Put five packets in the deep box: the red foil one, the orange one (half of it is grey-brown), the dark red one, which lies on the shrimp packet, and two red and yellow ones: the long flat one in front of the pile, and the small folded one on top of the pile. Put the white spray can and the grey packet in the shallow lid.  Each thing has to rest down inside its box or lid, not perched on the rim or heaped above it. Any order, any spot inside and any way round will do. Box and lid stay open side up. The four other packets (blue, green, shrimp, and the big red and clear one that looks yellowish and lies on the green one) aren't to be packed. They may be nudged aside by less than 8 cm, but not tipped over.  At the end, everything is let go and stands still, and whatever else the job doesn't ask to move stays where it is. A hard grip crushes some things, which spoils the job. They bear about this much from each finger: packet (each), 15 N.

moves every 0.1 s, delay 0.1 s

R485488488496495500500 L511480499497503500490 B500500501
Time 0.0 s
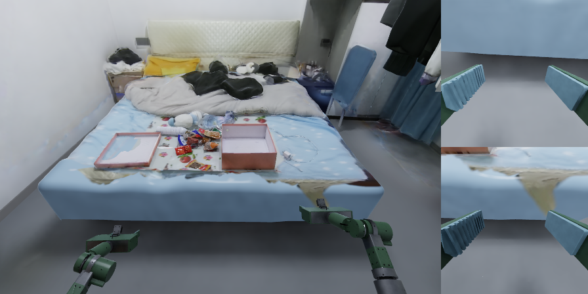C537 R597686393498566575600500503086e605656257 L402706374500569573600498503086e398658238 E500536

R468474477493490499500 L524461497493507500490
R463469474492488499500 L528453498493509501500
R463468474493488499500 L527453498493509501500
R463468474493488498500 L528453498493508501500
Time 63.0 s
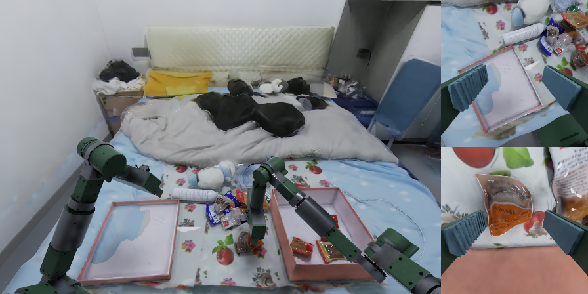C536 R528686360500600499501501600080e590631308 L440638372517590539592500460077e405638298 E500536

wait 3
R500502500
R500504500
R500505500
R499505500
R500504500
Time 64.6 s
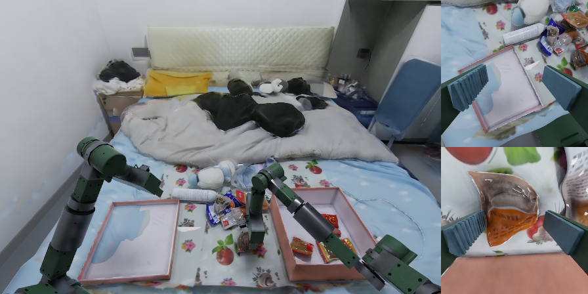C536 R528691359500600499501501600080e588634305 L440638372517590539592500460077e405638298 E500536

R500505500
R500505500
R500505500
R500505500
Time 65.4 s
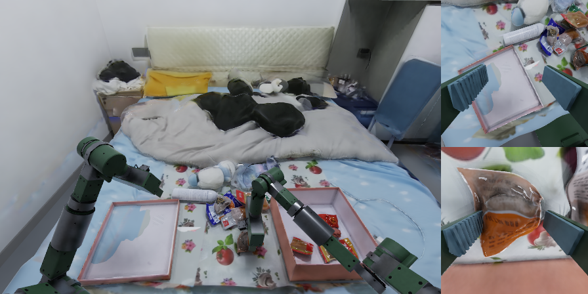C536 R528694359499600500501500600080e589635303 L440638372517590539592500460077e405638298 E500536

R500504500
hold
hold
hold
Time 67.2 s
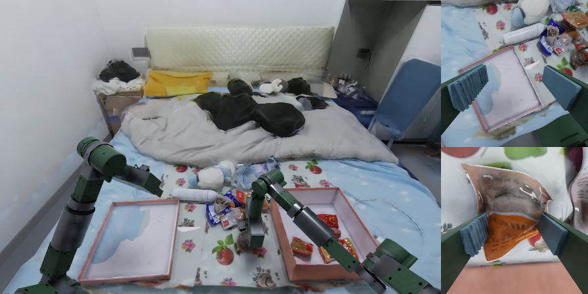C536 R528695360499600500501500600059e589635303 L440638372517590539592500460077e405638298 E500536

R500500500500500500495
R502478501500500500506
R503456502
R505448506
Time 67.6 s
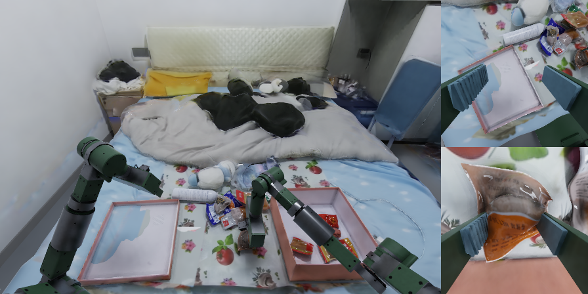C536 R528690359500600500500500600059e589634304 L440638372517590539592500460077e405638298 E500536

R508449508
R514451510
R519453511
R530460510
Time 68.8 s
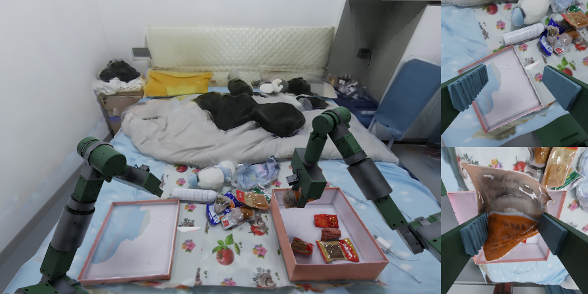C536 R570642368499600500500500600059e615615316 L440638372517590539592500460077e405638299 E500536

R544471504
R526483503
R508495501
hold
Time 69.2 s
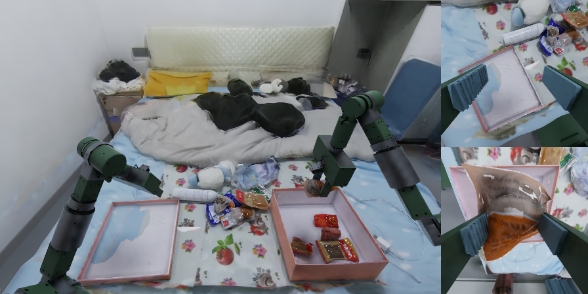C536 R581634369499600500501500600059e623611317 L440638372517590539592500460077e405638299 E500536

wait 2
R498508502e499502499
R495528508499499501500e498510495
R492553514e496519490
R491574516499500501500e494526484
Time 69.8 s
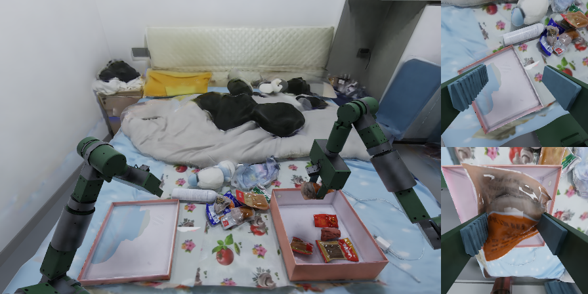C536 R580642372498600500500500600059e622613315 L440638372517590539592500460077e405638298 E500536

R493588513e494530480
R497592507e494530478
R501586501500500499500e495527478
R503569497501499498500e496522482
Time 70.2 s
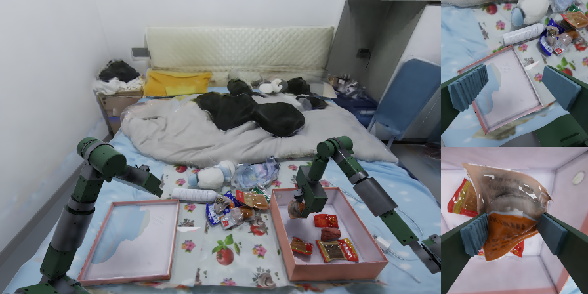C536 R578677377498600500500500600059e620624308 L440638372517590539592500460077e405638299 E500536

R502544496e498513488
R501517497e499505496
R500503499
hold
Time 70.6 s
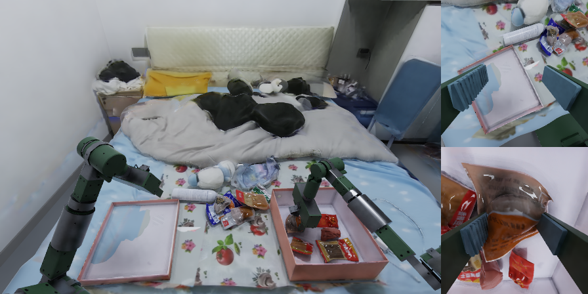C536 R578693375500600500499500600059e619630303 L440638372517590539592500460077e405638299 E500536

hold
hold
R500500500500500500516
R500500500500500500516
R500500500500500500507
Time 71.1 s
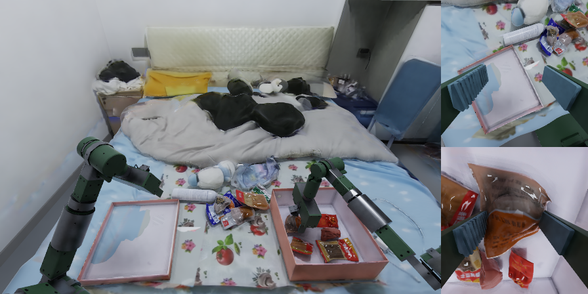C536 R578693375499600500499500600071e619629303 L440638372517590539592500460077e405638299 E500536

hold
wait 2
R501480500
R500460500
R500452502
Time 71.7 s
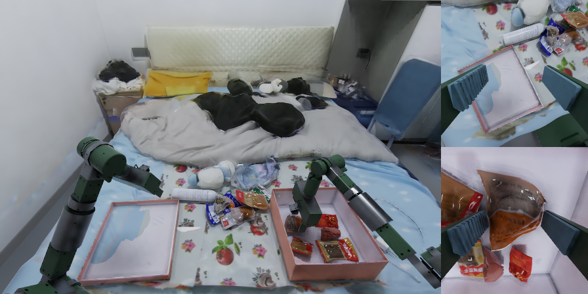C536 R578685375499600500499500600075e620627305 L440638372517590539592500460077e405638299 E500536

R500452501
R503452499
R506453497
R512456490e507491504
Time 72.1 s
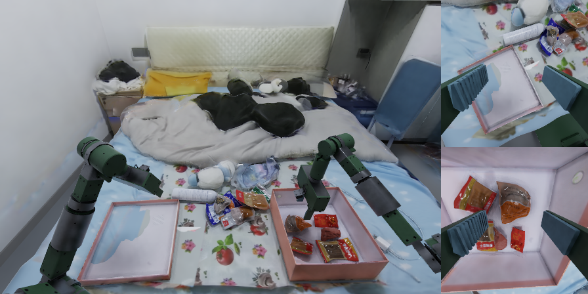C536 R579667375499600500499500600075e622622309 L440638372517590539592500460077e405638299 E500536

R516458485e510493501
R511477491
R504494498
hold
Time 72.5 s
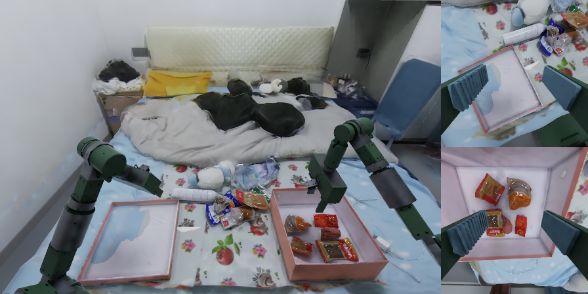C536 R583654371499600500499500600075e625619310 L440638372517590539592500460077e405638299 E500536

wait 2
L503502502e501500500
L511507508e505499501
L522513516499500499500e510498503
L532519522499501498500e516496504
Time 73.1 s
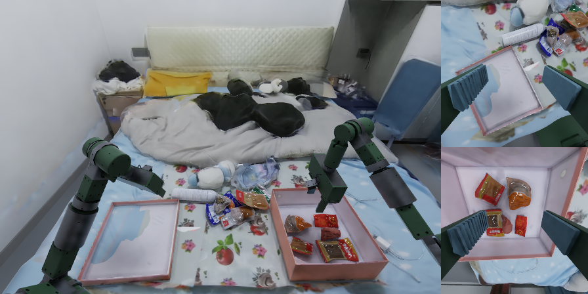C536 R584654371499600500499499600075e625619310 L443641374517591539592500460077e406638299 E500536

L540524526e520495504
L546529528499501499500e523494505
L551534527e525492506
L553537526499502499500e526491505
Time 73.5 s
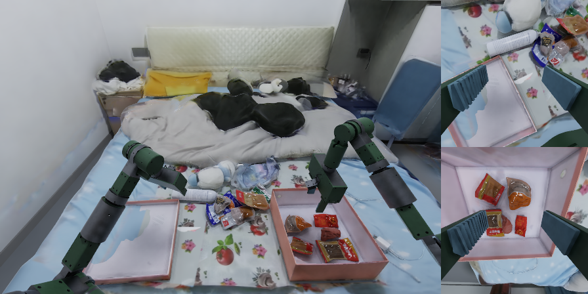C536 R584654371499600500499499600075e625619310 L463654387519591537591497459077e416635300 E500536

L553539522500503500500e527491504
L552539518501503500500e527490504
L548538513501503501500e525490503
L542535509501503501500e524490503
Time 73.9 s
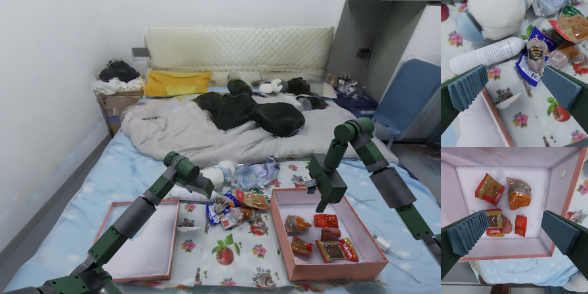C536 R584654371499600500499499600075e625619310 L482669394521591536590497456077e425632302 E500536

L537531506501503501500e521491502
L529526504501503501500e517492502
L521518502e513494501
L512510501e508496500
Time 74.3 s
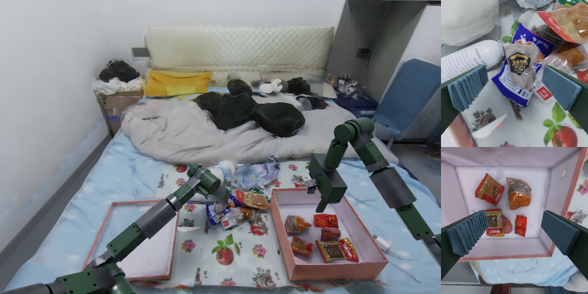C536 R584654371499600500499499600075e625619310 L496681397521591537588499452077e433629303 E500536

L506504500e503499500
hold
hold
hold
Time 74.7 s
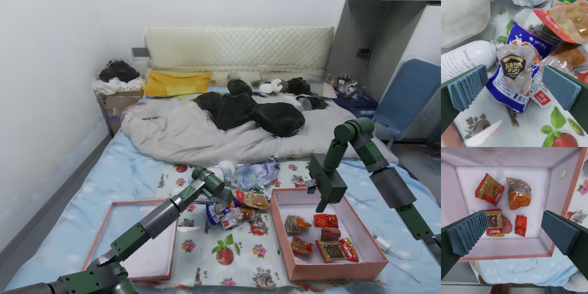C536 R584654371499600500499499600075e625619310 L498683397521591537588500452077e434628303 E500536

hold
L500502500
L500504501
L501504501
L501504501e490497508
L501505501e488496509
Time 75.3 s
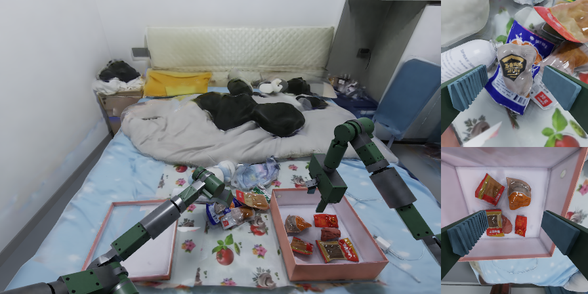C536 R584654371499600500499499600075e625619310 L499684397521591537588499452077e434627304 E500536

L499505502
L500505501
L500504501
L500504501500499500500e493496506
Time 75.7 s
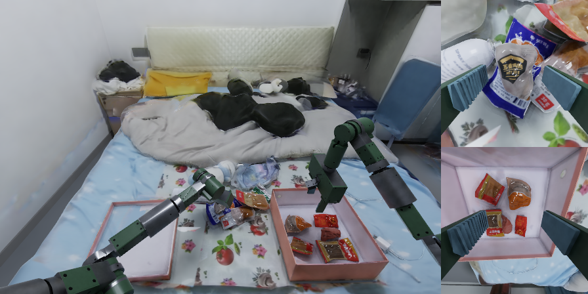C536 R584654371499600500499499600075e625619310 L499686397521591537588500452077e432626306 E500536

L501505501e492495508
L500505502
L500504501
L500504501
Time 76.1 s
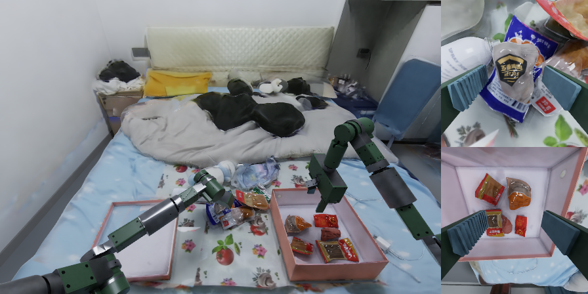C536 R584654371499600500499499600075e625619310 L499688398520591537588500453077e430625307 E500536

L501505501
L501505500500499501500e496496506
L501504500e494495507
L500504502
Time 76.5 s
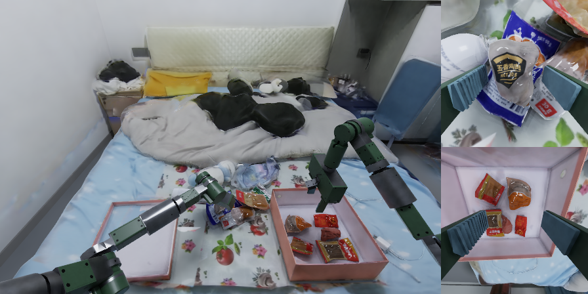C536 R584654371499600500499499600075e625619310 L500690398520591537588500453077e430624308 E500536

L500505502
L501505501
L501505500
L501503500
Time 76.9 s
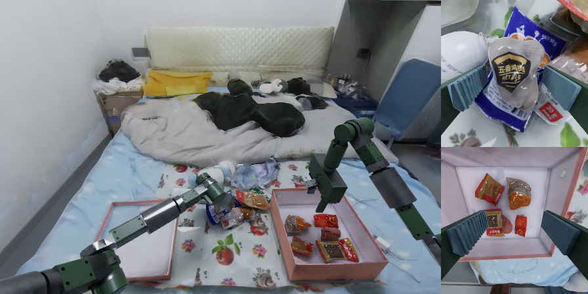C536 R584654371499600500499499600075e625619310 L499692399519591537589500454077e430623309 E500536

hold
Le496499503
Le496499503
hold
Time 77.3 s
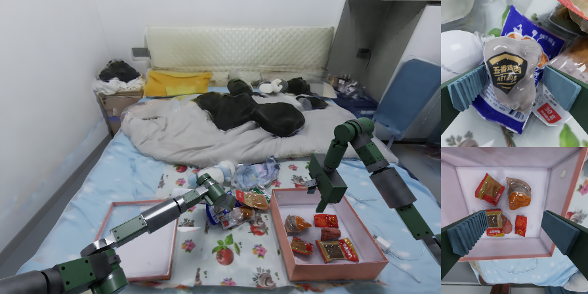C536 R584654371499600500499499600075e625619310 L500692398520591537588500453077e430623310 E500536

hold
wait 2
L500500500500499500495
L500500500500499499495
L500500500500500499493
